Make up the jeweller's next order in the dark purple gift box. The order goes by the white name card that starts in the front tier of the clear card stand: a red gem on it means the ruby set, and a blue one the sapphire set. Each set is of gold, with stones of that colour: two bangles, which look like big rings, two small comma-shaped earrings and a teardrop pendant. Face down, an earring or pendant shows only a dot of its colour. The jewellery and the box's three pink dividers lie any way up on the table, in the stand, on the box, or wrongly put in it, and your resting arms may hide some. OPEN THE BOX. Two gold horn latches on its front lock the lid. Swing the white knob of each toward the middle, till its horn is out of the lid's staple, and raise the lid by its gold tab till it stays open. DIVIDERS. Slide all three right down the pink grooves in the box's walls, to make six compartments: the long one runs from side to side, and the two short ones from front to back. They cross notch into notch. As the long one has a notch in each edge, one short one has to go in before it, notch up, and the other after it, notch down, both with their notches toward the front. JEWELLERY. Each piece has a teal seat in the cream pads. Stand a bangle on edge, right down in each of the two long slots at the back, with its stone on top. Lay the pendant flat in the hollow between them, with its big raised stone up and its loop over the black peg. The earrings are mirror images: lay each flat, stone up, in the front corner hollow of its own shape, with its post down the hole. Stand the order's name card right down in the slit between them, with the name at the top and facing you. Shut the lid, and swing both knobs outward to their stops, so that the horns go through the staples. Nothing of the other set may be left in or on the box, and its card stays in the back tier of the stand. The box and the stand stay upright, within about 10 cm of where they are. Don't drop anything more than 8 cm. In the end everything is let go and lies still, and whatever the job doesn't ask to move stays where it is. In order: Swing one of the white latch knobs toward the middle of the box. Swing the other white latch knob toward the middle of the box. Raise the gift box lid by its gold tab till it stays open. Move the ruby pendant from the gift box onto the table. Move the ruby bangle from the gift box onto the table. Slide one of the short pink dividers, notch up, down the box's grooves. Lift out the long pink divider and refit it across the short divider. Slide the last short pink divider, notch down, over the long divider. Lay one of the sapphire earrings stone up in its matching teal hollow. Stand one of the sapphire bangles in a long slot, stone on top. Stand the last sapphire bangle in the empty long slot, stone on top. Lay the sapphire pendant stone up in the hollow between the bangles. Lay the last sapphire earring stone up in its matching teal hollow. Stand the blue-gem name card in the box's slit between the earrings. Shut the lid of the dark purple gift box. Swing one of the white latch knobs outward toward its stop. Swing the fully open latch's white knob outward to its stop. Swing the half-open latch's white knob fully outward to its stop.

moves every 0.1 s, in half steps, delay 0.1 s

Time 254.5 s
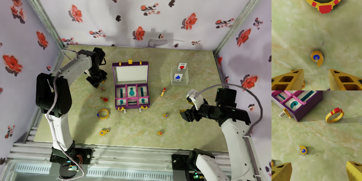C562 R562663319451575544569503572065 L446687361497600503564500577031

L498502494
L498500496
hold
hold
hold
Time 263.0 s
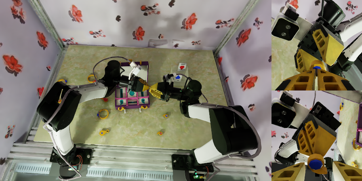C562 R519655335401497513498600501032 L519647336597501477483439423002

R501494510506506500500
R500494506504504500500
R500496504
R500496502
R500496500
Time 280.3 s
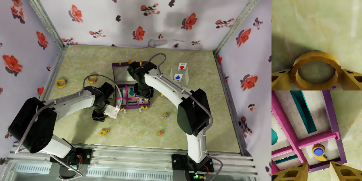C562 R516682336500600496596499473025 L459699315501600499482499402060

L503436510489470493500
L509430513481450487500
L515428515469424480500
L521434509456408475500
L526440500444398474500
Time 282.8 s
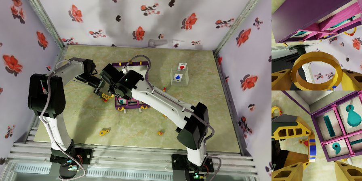C562 R483660336475590536589536472037 L473674340583550475545469584060

R484494507505500508500 L504480506493494486500
R492498507 L502482504493494488500
R496498502 L502488502495496492500
L502490500496498496500
L502494498
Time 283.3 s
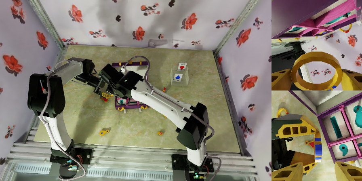C562 R480659337472588539587540473037 L473672341586545477540468586060

L500496498
L500498496
hold
hold
hold
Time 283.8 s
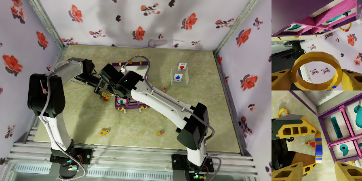C562 R480659337471588539587541473037 L473672341586544476540469586060

hold
hold
hold
R504504504500500502500
R507508510500502506500
R503512514501502510500
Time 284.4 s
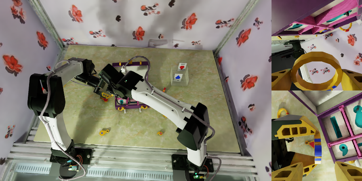C562 R481659337472588539587540473037 L473672341586544476540470587060

R493512517501500512500
R488514523501500512500
R486516527501500510500
R486520525499500508500
R486526525
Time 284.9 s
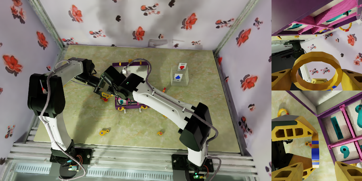C562 R480661338469586540586544473037 L473672341586544476540470587060

R489532521
R489536519
R491538517
R493540515494500498500
R495540514494500498500
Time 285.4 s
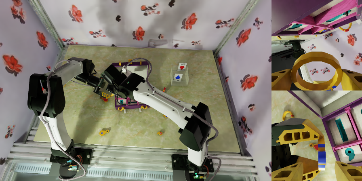C562 R479661339466585541585547474037 L473672341586544476540470587060

R495542512494500496500
R497542512494500496500
R497542512494500496500
R497538510494500496470
R498528506494498498470
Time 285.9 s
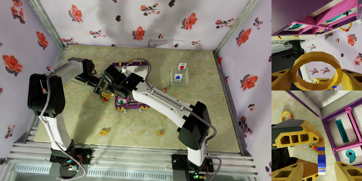C562 R479663340467585541585546473030 L473672341586544476540470587060

R498512502498498500486
R500504500
hold
hold
hold
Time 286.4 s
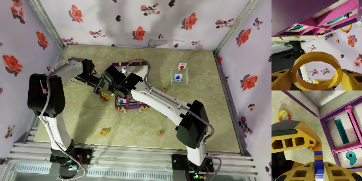C562 R478665341467586539585546472010 L473672341586545476540471587060

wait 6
L502496502
hold
hold
hold
hold
hold
L502498502502500498523
L502498500500500498523
L500500500500500498513
R498492502 L498504498
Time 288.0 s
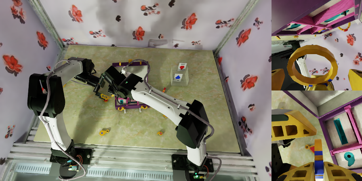C562 R479666341467586539586544474010 L473671342587544477539469587081

R498492502 L498506496
R498492502 L498506496
R498492502 L498506496
R498492502 L498506496
R498492502 L486502501
R498494502 L476496504
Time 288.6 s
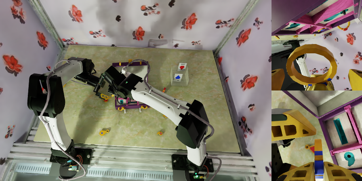C562 R479666341467586539586544474010 L473671342587544477539468586082

R504496500 L455488511500502504500
R508500497 L431482519504502504500
R516504501501496492500 L411498520525512510500
R522506504503490486500 L403516513543524517500
R525506518505476464500 L389536512566542525500
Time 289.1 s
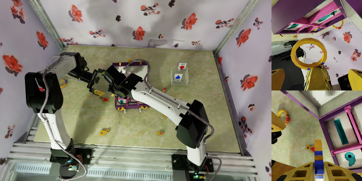C562 R479666341467586539585544473010 L464667347587545480539461584082

R526504534510460445500 L377546517582552530500
R523506540511452435500 L363554522589562536500
R534518534507450429500 L357558522591570540500
R541534515504460442500 L355560524587576544500
R540546505501470454500 L355560526581580546500
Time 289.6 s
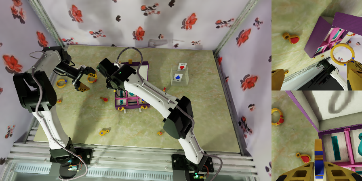C562 R479665350481590539597523494010 L441671355574566488564436541082

R538542495500482468500 L352562530576584549500
R526540496498488478500 L348562537574586553500
R520536497499494482500 L345562543568590555500
R514524501501496488500 L343562549564592560500
R514520501501496490500 L339560555556592562500
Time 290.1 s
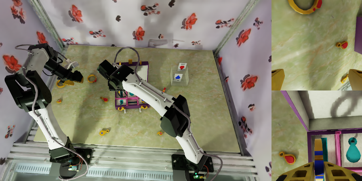C562 R482669350489592537599510503010 L418677359551586493583449478082

R512518501501496490500 L337560554549592565500
R512516501501496490500 L335556556539590565500
R510512501501498492500 L337552556531588566500
R508512501502498494500 L363540550522572557500
R506510502 L389530540515554549500
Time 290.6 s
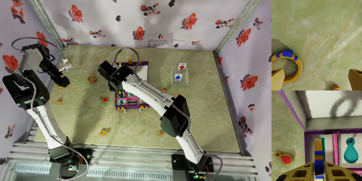C562 R483671350492593537600507504010 L395687365521598497567483428082

R502504502 L422518532511534535500
R498496504 L442510526508520528500
R496492504 L455506521507510520500
R496492504 L461508519507504518500
R498494502 L463508517505502516500
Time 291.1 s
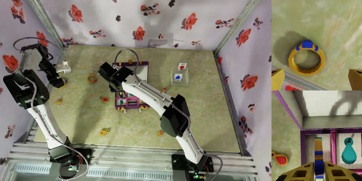C562 R484672350494593537600505505010 L388689367510599498553493416082

R498494502 L465508516505500516500
R498494500 L469506514505498512500
R500494498 L479504510505498510500
R500494498 L488500507502498506500
R500494500 L496500504
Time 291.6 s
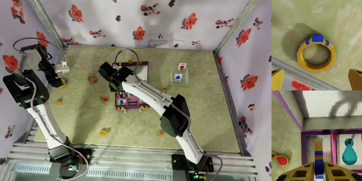C562 R484672350493593537600506505010 L384690369504600500553498415082

R500496498
R500496498
R500496498 L504500500
R500496500 L504500500
R498494500 L504500500
R498494500 L504500500
R498494500
R500494500 L504500500
R500494500 L504500500
R500496498 L504500498
R500494500 L504500498
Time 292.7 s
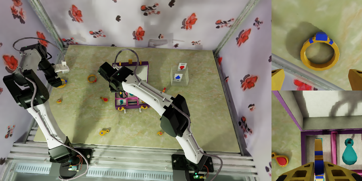C562 R484672350493593537600505505010 L383690369502600501554499416082

R500496500 L504500498
R498494500 L504500498
R500494500 L502500498
R498494500
R500498500
R500500500 L504500498
R500506500498500498500 L502500498
R500510498
R500516498
R500520500496500496500
R500526498496500494500 L504500498
R500530498496500494500
R500536498493500492500
R500542498493500492500
R500546498491500493500
R500552498491500491500
R500554498491500491500
R500554498491500491500
R500554498493500490500
R500554500493500492500
R496558498493500492500
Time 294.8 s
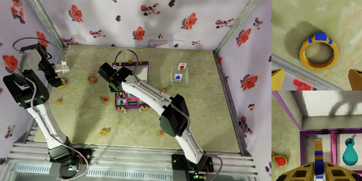C562 R484673350494593536600505505010 L383690369503600500554499416082

R494564496495498492500
R494566494495498492500
R493568492495498492500
R494562494496500494500
R492554497498500494500
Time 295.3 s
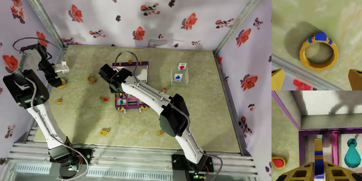C562 R483676350494593536600505505010 L383690369503600500554499416082

R494550494498500494500
R496548494496500494500
R498548494495500492500
R497544492495500492500
R495544492495500492500
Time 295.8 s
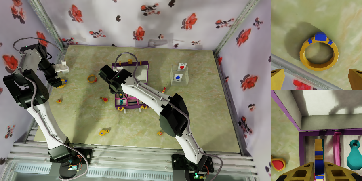C562 R483677350493593537600505505010 L383690369503600500554499416082

R500542494495500492500
R500540496495500492500
R500540496495500492500
R502540496496500494500
R502540496494500494500
R502536496494500494500
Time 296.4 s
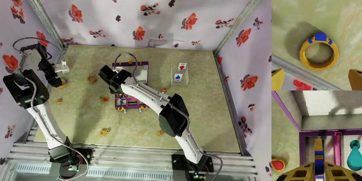C562 R483677351494592538600505505010 L383690369503600500554499416082

R502530496494500494500
R504514498496500496500
R506498502
R506484502498502498500
R504472500
R508476495
R508486493
R511500491494500494500
R511504491494500494500
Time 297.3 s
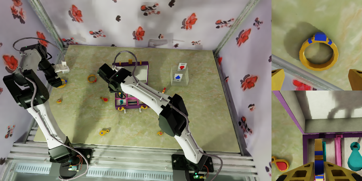C562 R482675351493592538600506505010 L383690369503600500554499416082

R511504491494500494500
R511504491494500494500
R511504491494500494500
R511504491494500494500
R509504491494500494500
R509504491494500494500
R508500493
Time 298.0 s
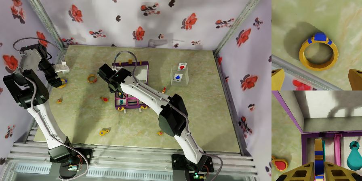C562 R482676351494593538600504505010 L383690369503600500554499416082

R504496498
R502492500
R500496500
hold
hold
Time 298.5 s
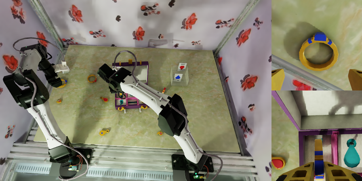C562 R483676350496593536600503505010 L383690369503600500554499416082

hold
R500504500
R500506500
R500512500
R502518498496500498500
R502524498
R502530498496500496500
R502528498
R502526498496500496500
R502526498
R502528498
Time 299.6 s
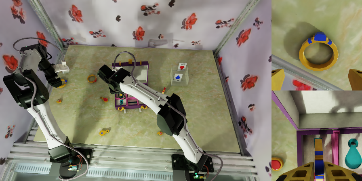C562 R483678350497594535600501504010 L383690369503600500554499416082

R500524498
R498526496
R496530494500500500500
R494532494
R494526494
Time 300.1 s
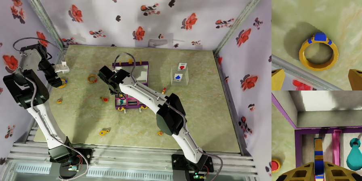C562 R483681350498594534600501504010 L383690369503600500554499416082

R494516496
R496516496
R496516496
R496512496
R498504498
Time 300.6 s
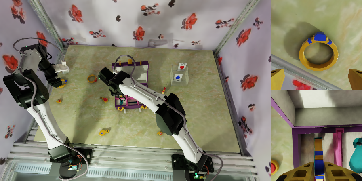C562 R483683350498594534600501504010 L383690369503600500554499416082

hold
hold
R498502498500498500507 L504506502500504500500
R500502498500498500507 L508512503500508500500
R500502498500498500505 L512528503500512500500
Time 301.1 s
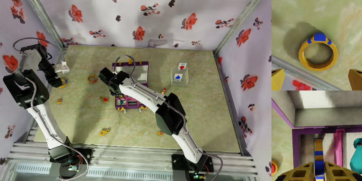C562 R484684350498594534600501504013 L384691369503600500554498416082

R496494502 L513538507502516502500
R494476502 L509542515504516504500
R494464502 L502538524508512503500
R494436502 L494528528510510505500
R496412500 L494528523510508503500
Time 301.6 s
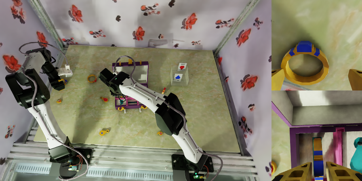C562 R483683350497594534600501504016 L386696366504600496550494414082

R499418484495506516522 L495528520508508503500
R507444463486514527522 L495528520506508504500
R503460432474524552511 L495528520506508504500
R486434417470530580500 L495528520506508504500
R460402421473534600500 L495528520506508504500
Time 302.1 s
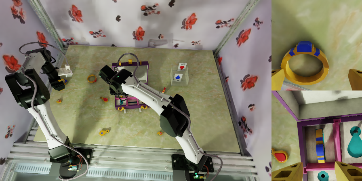C562 R484678344490595528599512496037 L386696366504600497550495414082

R441388434474534610500 L495528518506508504500
R441402458477528594500 L495528518506508504472
R450422473479518576500 L495528518504506504472
R459438493488510553500 L499526512502506502486
R474446500495504536500 L502524504498506500500
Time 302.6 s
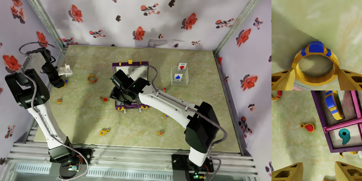C562 R479671330452586519581551473037 L385696369503600501550499413054

R482444505500502526500 L502514504498506500500
R488444505501500520500 L502506504
R494448504503500518500 L504486502
R496448506503500516500 L508468499498506498500
R496454506505500514500 L539460485499510488500
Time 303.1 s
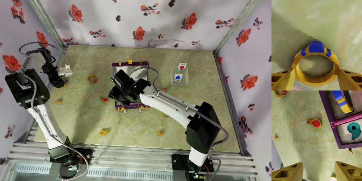C562 R477670329446582517576557470037 L386696369503600500548499412054

R496468504503500510500 L566452473501516480500
R496486500 L607444454502522466500
R496498500 L636428440505526458500
L652416439507528451500
L656414439508528447500
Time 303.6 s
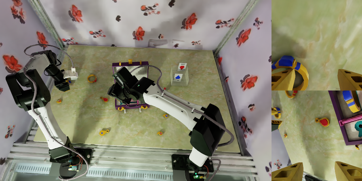C562 R476665330441579518573561471037 L402694360519598495537488408054

L656420437506526445500
L658426431502524444500
L659426429500522444500
L660424431498522444500
L659420429496520444500
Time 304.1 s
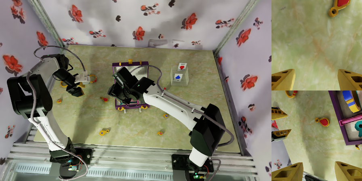C562 R476665330441579518573561470037 L432685347546588488515479403054

L657420429494518442500
L651422429492514444500
L646422432490512445500
L613428448493506454500
L584434466493502464500
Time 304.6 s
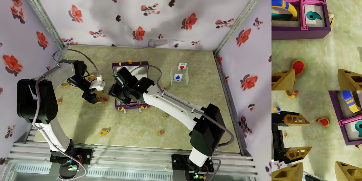C562 R476665330441579518573561471037 L461677332567569473492471405054

L547444487498496476500
L524452498501492484500
L518456499501494486500
L518456501503494486500
L516456501505496486500
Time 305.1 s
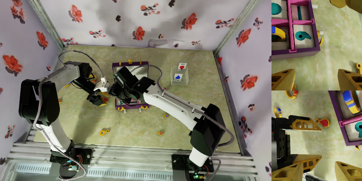C562 R476665330441579519573562470037 L466675329571564470489468406054

L516456501505496486500
L516458501503496488500
R498504498 L516460499503496488500
R498504498 L514464499503496490500
R500504498 L504482500
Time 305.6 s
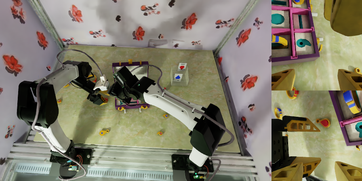C562 R476664330441578519573562470037 L468670329575560473488472405054

R500504498 L494502500
R500504498 L492512501494500506500
R500504498 L492512501496500506500
R502504500 L494512502496500506500
R502504500 L494512504
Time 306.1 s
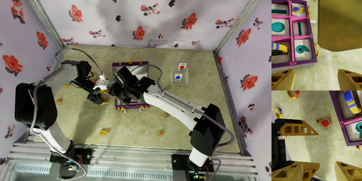C562 R476664330441578519573562470037 L469668329577558473488472405054

R502504500 L494512502
R500504498 L494512502
R500504498 L494512502
R502504500 L496508502
R502504500 L498504502
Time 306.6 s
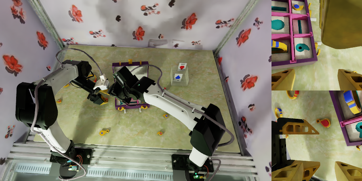C562 R476664330441578519573562470037 L469669329576559473489471405054

R502504500
R500504498
R500504498
hold
R502504500
R520504497506494496500 L481504509502498504524
R538504493510490493500 L461508519505494510524
